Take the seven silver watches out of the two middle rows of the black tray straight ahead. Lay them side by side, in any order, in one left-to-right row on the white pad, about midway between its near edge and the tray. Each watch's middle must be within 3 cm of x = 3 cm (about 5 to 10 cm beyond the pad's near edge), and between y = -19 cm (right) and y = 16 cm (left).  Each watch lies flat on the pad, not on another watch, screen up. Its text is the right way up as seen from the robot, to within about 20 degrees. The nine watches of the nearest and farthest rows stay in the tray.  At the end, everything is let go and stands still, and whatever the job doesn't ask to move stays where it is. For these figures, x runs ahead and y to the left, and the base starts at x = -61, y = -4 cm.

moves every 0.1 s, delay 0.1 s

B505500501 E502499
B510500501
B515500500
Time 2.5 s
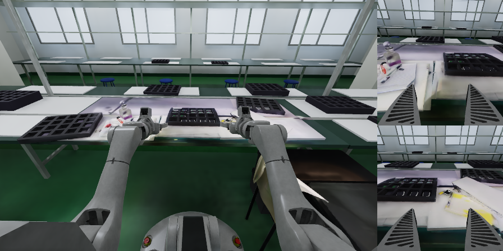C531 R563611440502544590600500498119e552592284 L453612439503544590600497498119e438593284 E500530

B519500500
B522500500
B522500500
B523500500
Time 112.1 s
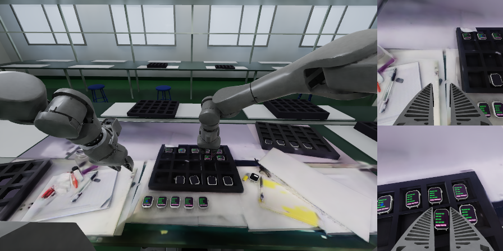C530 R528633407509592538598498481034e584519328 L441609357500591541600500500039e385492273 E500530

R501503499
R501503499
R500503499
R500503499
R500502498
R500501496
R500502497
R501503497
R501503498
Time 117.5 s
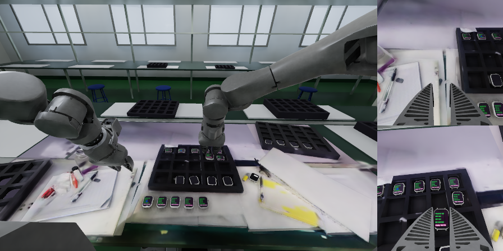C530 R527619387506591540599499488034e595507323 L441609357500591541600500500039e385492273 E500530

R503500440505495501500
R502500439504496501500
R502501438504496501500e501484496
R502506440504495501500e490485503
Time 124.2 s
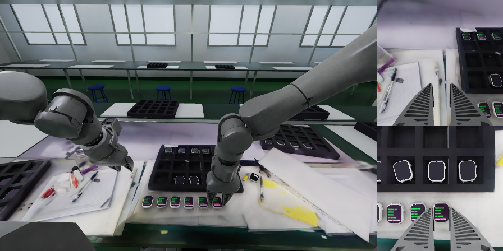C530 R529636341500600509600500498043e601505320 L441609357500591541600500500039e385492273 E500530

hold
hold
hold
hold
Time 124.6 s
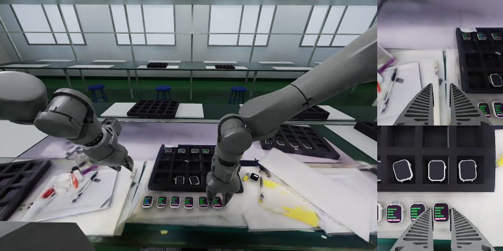C530 R529636341500600509600500498041e602504319 L441609357500591541600500500039e385492273 E500530

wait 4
R500489501
R500477501
R504464513503500499500
R509458526507499499500
R516472546512499498540
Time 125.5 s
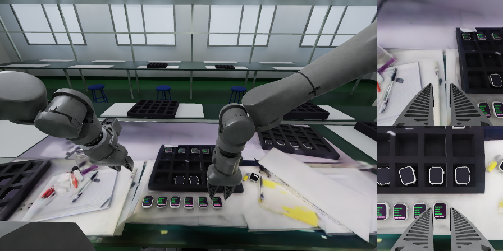C530 R531625345501599513600499498040e603500317 L441609357500591541600500500039e385492273 E500530

R521488561515499497540
R525498565516500497540
R523499566516500497540
R523499565516500497533
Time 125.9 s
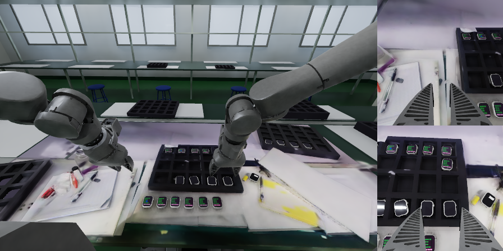C530 R539622371504594534600496500104e605498315 L441609357500591541600500500039e385492273 E500530

R523500564516500497516
R523501562516500497500
R524501563516500497500
R521507555514500498500
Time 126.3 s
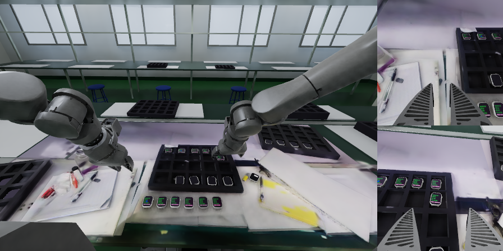C530 R548621397508583555600492499119e605501317 L441609357500591541600500500039e385492273 E500530

R519512548512500498500
R511519526506500499500e491514509
R504523508e490511509
R500514501
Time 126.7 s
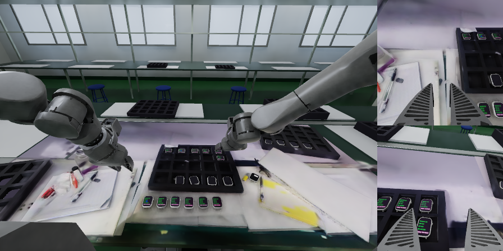C530 R553626409508576564600490498119e603506319 L441609357500591541600500500039e385492273 E500530

R501507499
R502502500
R502502500
R502502500
R502502499
hold
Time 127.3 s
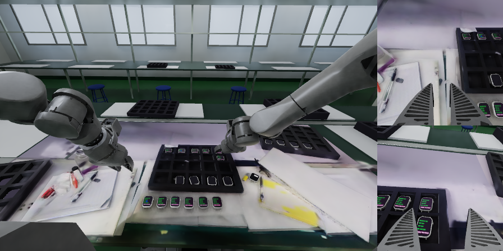C530 R553627409508577564600490498119e602507320 L441609357500591541600500500039e385492273 E500530

hold
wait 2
R504501499
R507502499
R508500500
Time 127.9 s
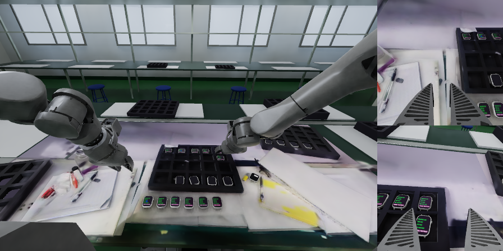C530 R554629408509577563600490498119e603507319 L441609357500591541600500500039e385492273 E500530

R504500502
R501502503
R500504503e494500504
R500506502e494500504
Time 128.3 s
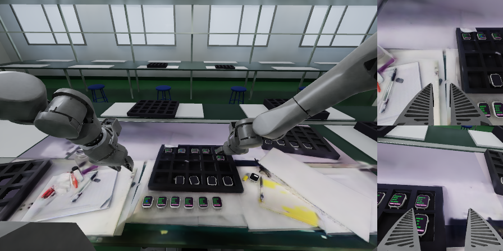C530 R556630408509577563600491498119e603507319 L441609357500591541600500500039e385492273 E500530

R498504502
R499505502
R499505501
R500503501
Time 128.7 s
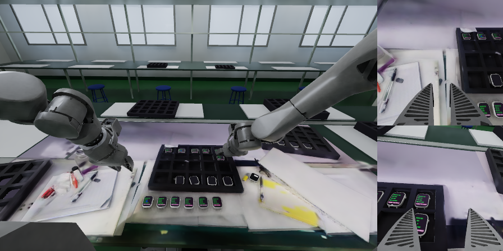C530 R555632409509577564600491498119e602508320 L441609357500591541600500500039e385492273 E500530

R501502500
R502501500
R503501499
R505501499
R506501498
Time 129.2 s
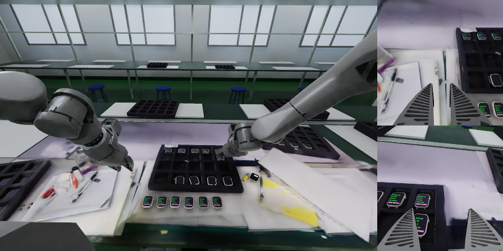C530 R555632409508577564600491498120e602508320 L441609357500591541600500500039e385492273 E500530

R507500498
R506500498
R505501499
R504501499
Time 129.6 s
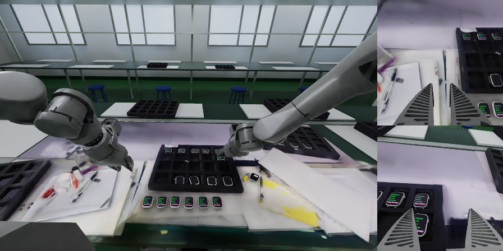C530 R556632409508577564600491498120e602508320 L441609357500591541600500500039e385492273 E500530

R503501499
R503501499
R503501499
R503501499
R503501499
R504501499
R504501499
R503500499
R502499499
R502493499
R501487500
R493489500496504501460
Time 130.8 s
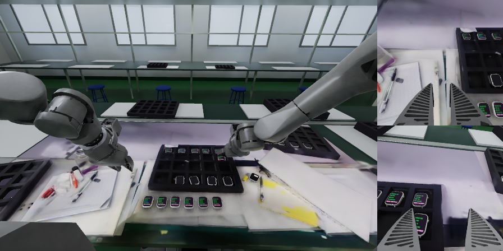C530 R557630408509577563600490498120e602507320 L441609357500591541600500500039e385492273 E500530

R486493500491508503460
R476496500487511506460
R473500498483513507460
R476502498485511506468
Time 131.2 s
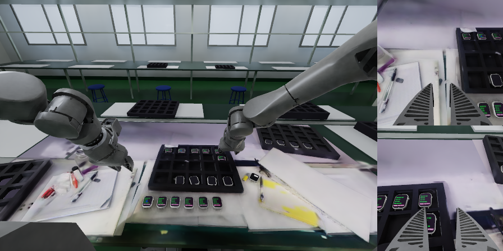C530 R550629406512588546598496483043e598506322 L441609357500591541600500500039e385492273 E500530

R481502499489508505493
R489502499494504503500e495515505
R494501501e500511502
R499502500
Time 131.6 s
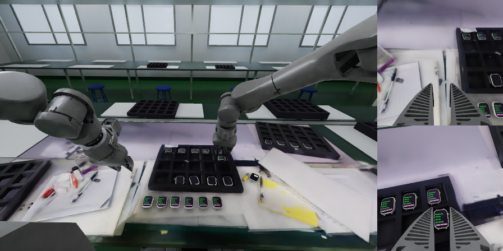C530 R546630406511593536597498476035e594510325 L441609357500591541600500500039e385492273 E500530

R498499501
R498498501
R498498502
R498499501
R499499501
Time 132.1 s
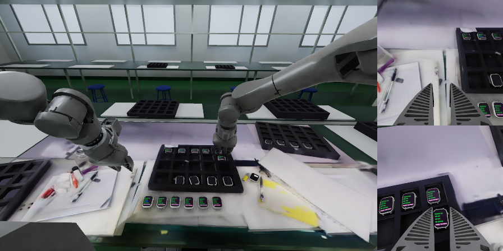C530 R546630406511593536597498476035e594511325 L441609357500591541600500500039e385492273 E500530

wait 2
R499500500496498501500
R499499500491497502500
R498499499486495503500
R498500498484494504500e482527509
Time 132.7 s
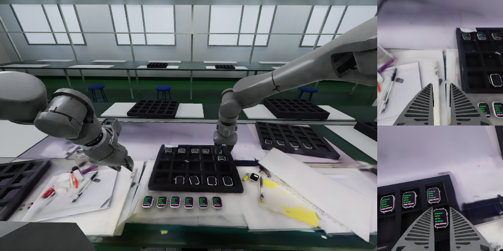C530 R546629406508596526598498481035e591513326 L441609357500591541600500500039e385492273 E500530

R498502497487495503500e484530508
R503510494491498501500
R500508496496499501500
R497504497
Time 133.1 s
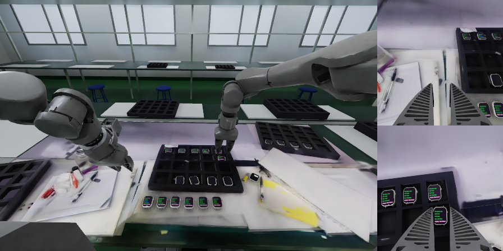C530 R546630405504599515599498485035e587520328 L441609357500591541600500500039e385492273 E500530

R497501498
R498501499
hold
R498500501
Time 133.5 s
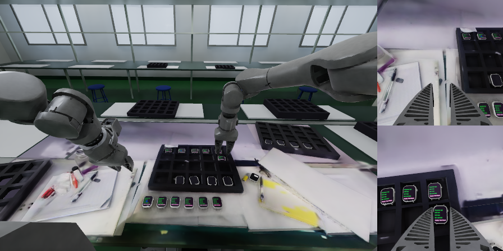C530 R545630405503599514599499486035e586520328 L441609357500591541600500500039e385492273 E500530

hold
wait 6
R500504500
R500507499
R501507500
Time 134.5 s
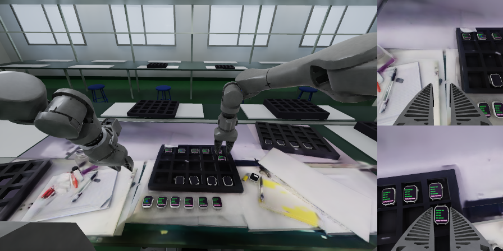C530 R544631404502599514599500486035e586521328 L441609357500591541600500500039e385492273 E500530

R502507501
R503508502e499513500
R503507501e500513500
R503508499
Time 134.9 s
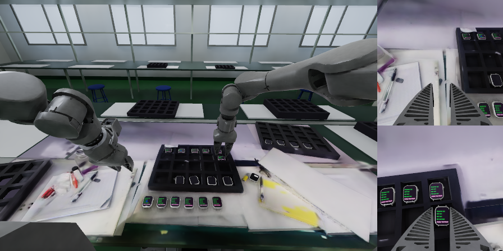C530 R544633405503599515599499486035e586523328 L441609357500591541600500500039e385492273 E500530

R502506499
R501503500
hold
hold
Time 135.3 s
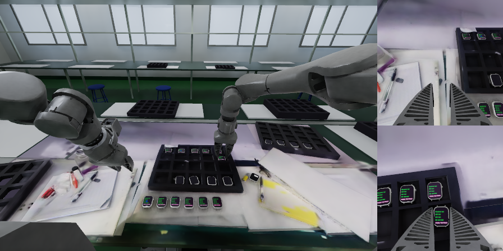C530 R545634405503599514599499485035e586525328 L441609357500591541600500500039e385492273 E500530

hold
R500502500
R500503500
R500503500500499500494
R500502500500499500494
R500502500500500500494
R500502499500500500505
hold
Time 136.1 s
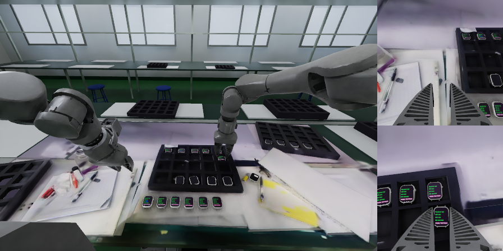C530 R545634405503599514599499486034e586525328 L441609357500591541600500500039e385492273 E500530

hold
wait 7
R500500500
R499498501
R500494501
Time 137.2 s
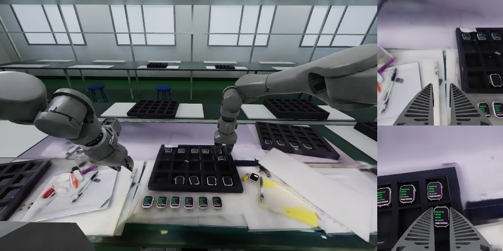C530 R545634405503599514599499486034e586525328 L441609357500591541600500500039e385492273 E500530

R500489501
R500483501
R502480502
R502486502e501498500
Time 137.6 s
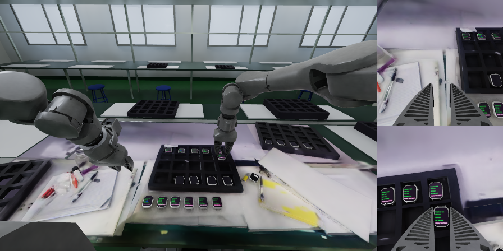C530 R544630405503599514599499486034e586524328 L441609357500591541600500500039e385492273 E500530

R502493502e500501500
R504500499
R505501499
R505501500
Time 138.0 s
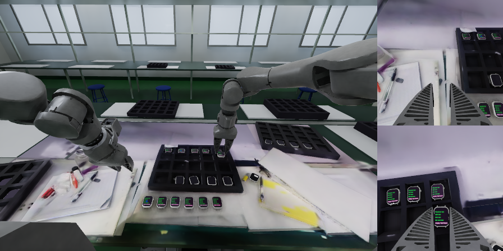C530 R543628405502599514599500486034e587523328 L441609357500591541600500500039e385492273 E500530

R505501500
R504501500
R503501500
hold
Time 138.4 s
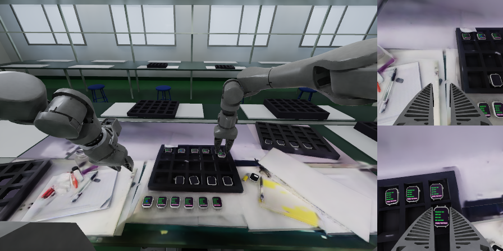C530 R544628405503599514599499486034e587523327 L441609357500591541600500500039e385492273 E500530

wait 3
R500491501
R500483501
R497476491
R495474481501499501500
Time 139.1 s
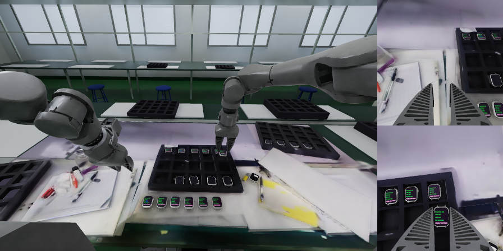C530 R545624403504599514599498486034e590520326 L441609357500591541600500500039e385492273 E500530

R496482474503498501500
R498492468504498501500
R499497472503499501500
R498497472503500501500e521481486
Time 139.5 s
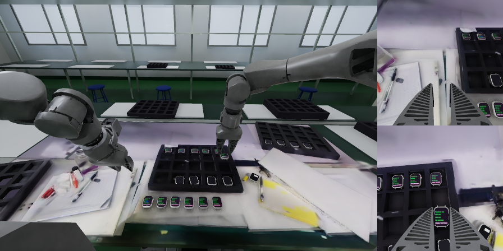C530 R544620391502599517599499490034e600513321 L441609357500591541600500500039e385492273 E500530

R498497469504499500500e520479485
R494493474504498501500
R495495474504499501500
R497498470504499501500
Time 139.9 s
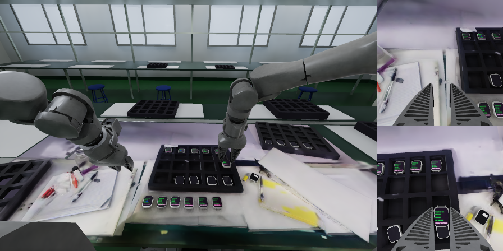C530 R544620379503598521600499492034e608507316 L441609357500591541600500500039e385492273 E500530

R497498472503499501500e511484488
R497497472503499501500e508482489
R493493471504498501500
R494495473503498501500
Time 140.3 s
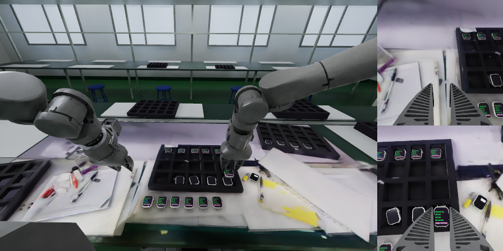C530 R543620365502597524600500495034e613503311 L441609357500591541600500500039e385492273 E500530

R497497472503499501500
R497498469504499500500e504484491
R496498471503499501500e500480494
R494498477504498501500
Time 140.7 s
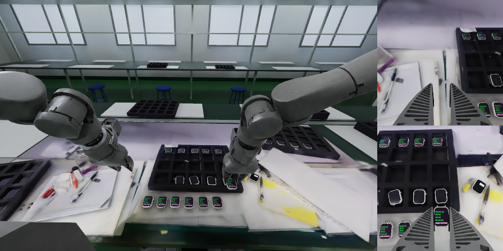C530 R543621352501596527600500496034e616500307 L441609357500591541600500500039e385492273 E500530

R495502475504498501500
R497503482e494487502
R498510492e487487509
R497514500
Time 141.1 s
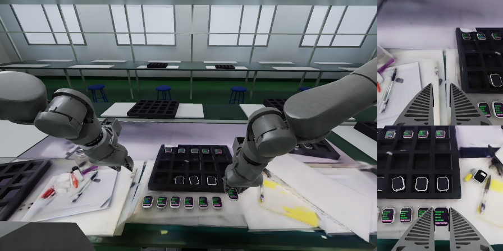C530 R542623345500595530600501498034e615497307 L441609357500591541600500500039e385492273 E500530

R498518497
R498513496
R498511498e487494510
R498510500e485493511
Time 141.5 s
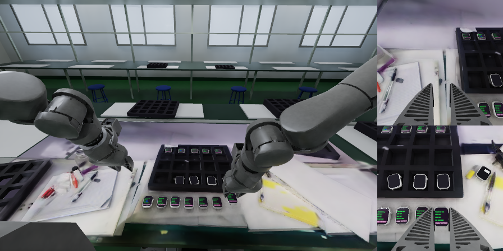C530 R542629344500595530600501498034e612497310 L441609357500591541600500500039e385492273 E500530

R499508503
R499507502
R499508501
R499505501
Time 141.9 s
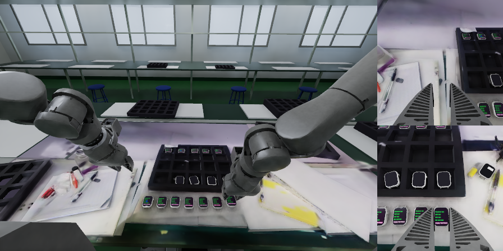C530 R542632344500595530600500499034e609496312 L441609357500591541600500500039e385492273 E500530

R499505501e493499505
R499506501e493499506
R499506502
R499504501
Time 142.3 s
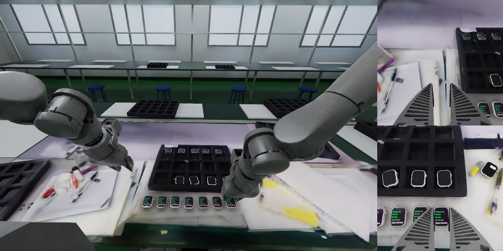C530 R542634344500595530600500499034e607496313 L441609357500591541600500500039e385492273 E500530

R499502501
R499500501501500500514
R499500501501500500505
hold
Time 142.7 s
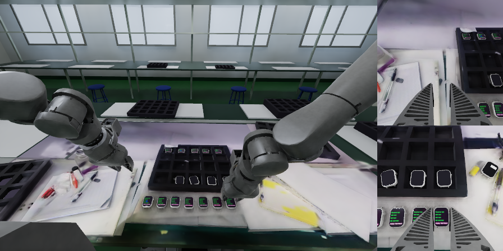C530 R542634344500595531600500499042e607496314 L441609357500591541600500500039e385492273 E500530

hold
hold
hold
hold
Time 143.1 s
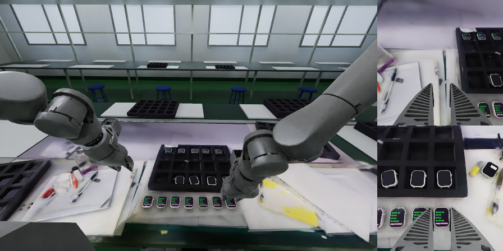C530 R542634344500595531600500499039e607496314 L441609357500591541600500500039e385492273 E500530

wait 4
R500490500
R500480500
R506465505
R512456510502500501500
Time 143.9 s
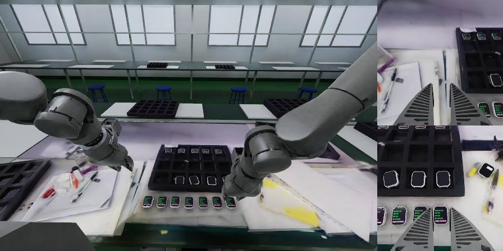C530 R543628344500595531600500499039e610492309 L441609357500591541600500500039e385492273 E500530

R529460521506500500500
R540468528508500500500
R538473530508500501500e532493452
R534475529507500501500e529500455
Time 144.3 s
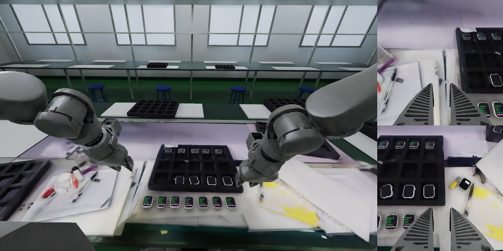C530 R558616352501593538600499499039e619484295 L441609357500591541600500500039e385492273 E500530

R525482521505500501500
R516486516504500501500
R507492509
R501495505e509511491
